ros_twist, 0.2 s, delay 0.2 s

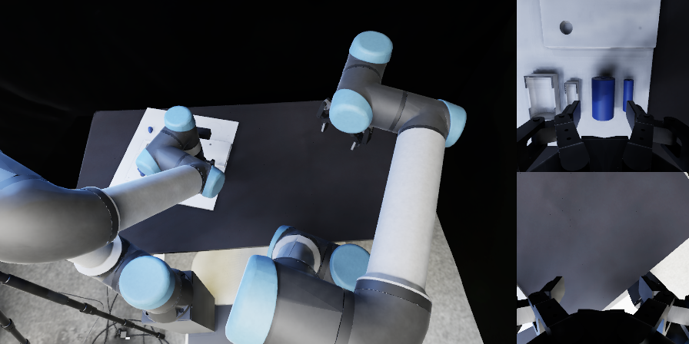R 323 -254 313, 0 0 -100, -69 -73 0, 85. L 376 165 72, 0 0 -100, -25 -97 0, 53. Camera -166 -8 1007, 49 -3 -87, -6 -100 0

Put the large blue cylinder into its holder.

right_twist: {linear: {x: 0.000, y: 0.000, z: 0.000}, angular: {x: 0.00, y: 0.00, z: 0.00}}
right_gripper: {position: 0.085}
left_twist: {linear: {x: 0.000, y: 0.000, z: -0.046}, angular: {x: -0.01, y: -0.01, z: -0.03}}
left_gripper: {position: 0.047}
